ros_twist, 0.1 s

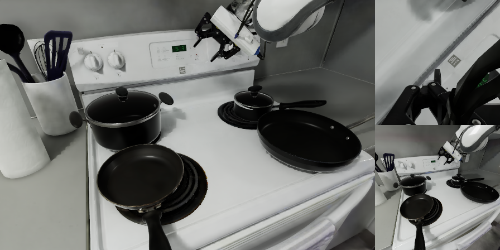R 767 212 243, 68 21 -70, 44 64 62, 67. Camera 195 597 404, 73 -41 -54, -49 -87 -1

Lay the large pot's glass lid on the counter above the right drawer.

twist: {linear: {x: -0.010, y: 0.145, z: -0.016}, angular: {x: -0.36, y: -0.11, z: 0.23}}
gripper: {position: 0.067}
